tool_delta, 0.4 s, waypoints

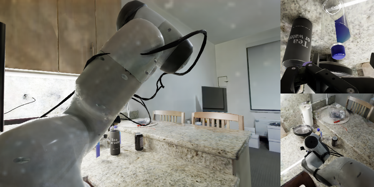R -253 201 848, -26 83 50, -90 -3 -43, 88. Camera 567, 0 -3 100, 100 4 0

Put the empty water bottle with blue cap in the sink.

R494494543503499499499
